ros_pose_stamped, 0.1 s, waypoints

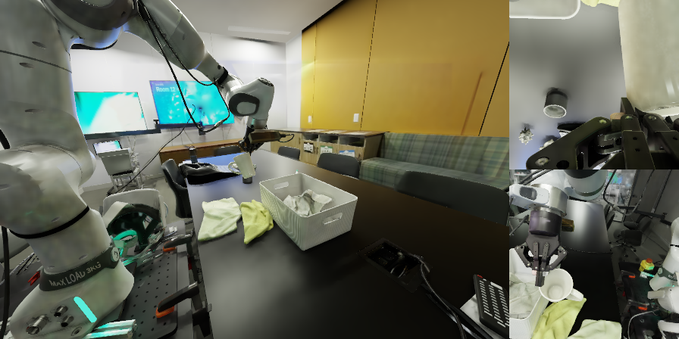R 546 312 337, -5 52 -85, -100 -5 3, 4. Camera 266 -441 509, 36 88 -30, 92 -39 -6
pose: {position: {x: 0.5458, y: 0.3116, z: 0.3373}, orientation: {x: -0.695, y: 0.667, z: 0.204, w: 0.176}}
gripper: {position: 0.0043}

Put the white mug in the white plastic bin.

pose: {position: {x: 0.6338, y: 0.2630, z: 0.3173}, orientation: {x: -0.704, y: 0.677, z: 0.159, w: 0.146}}
gripper: {position: 0.0000}
